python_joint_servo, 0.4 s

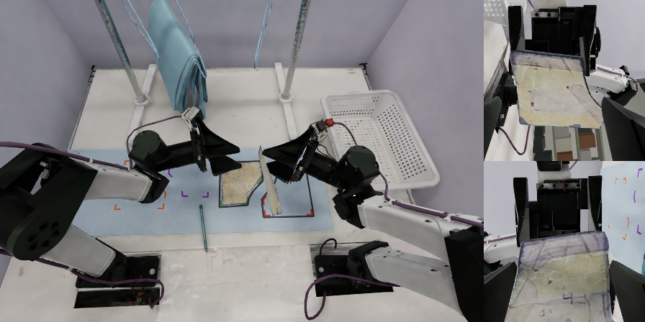R joints 19 75 15 58 -42 83, 241 -74 198, 48 88 -2, 7 -7 -100, 86. L joints -27 99 28 77 50 -91, 247 10 199, 23 -97 7, -8 5 100, 90. Camera -10 7 692, 44 -3 -90, -1 -100 3
right.servo_j([0.330, 1.306, 0.269, 1.011, -0.741, 1.454])
right.gripper.move(0.086)
left.servo_j([-0.467, 1.720, 0.487, 1.342, 0.873, -1.586])
left.gripper.move(0.090)

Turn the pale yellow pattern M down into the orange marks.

right.servo_j([0.336, 1.301, 0.247, 1.059, -0.743, 1.466])
right.gripper.move(0.046)
left.servo_j([-0.527, 1.768, 0.558, 1.303, 0.815, -1.572])
left.gripper.move(0.091)
